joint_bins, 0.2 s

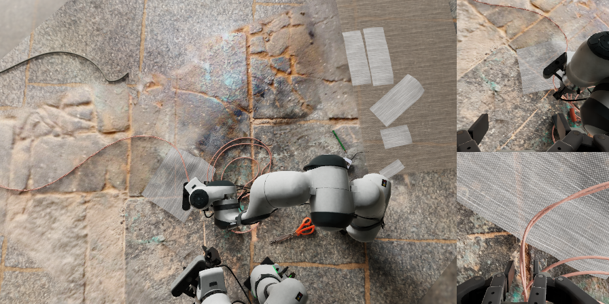R joints 22 33 19 -111 -16 140 9, 471 150 41, 0 -1 -100, 66 -75 0, 29. L joints 3 -65 8 -159 3 123 6, 347 302 403, 49 -1 -87, 0 -100 2, 89. Camera 430 56 1329, 9 -10 -99, -73 -69 0

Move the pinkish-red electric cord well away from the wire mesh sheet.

128 128 128 128 128 128 128 82 128 128 128 128 128 128 128 255
